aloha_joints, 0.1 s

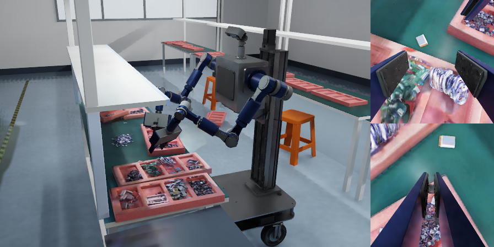R joints -57 91 66 -85 24 93 -23, 498 -72 82, 26 34 -91, 80 -61 0, 7. L joints -116 -102 117 -92 -24 87 31, 525 71 110, 25 -57 -78, -92 -40 0, 66. Camera 940 1678 857, -32 -88 -34, -94 34 0
[-2.023, -1.781, 2.044, -1.597, -0.413, 1.520, 0.540, 0.77, -0.996, 1.588, 1.158, -1.492, 0.419, 1.624, -0.410, 0.08]

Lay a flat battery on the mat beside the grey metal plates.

[-2.018, -1.758, 2.028, -1.615, -0.456, 1.536, 0.579, 0.77, -0.988, 1.601, 1.160, -1.471, 0.404, 1.613, -0.399, 0.00]
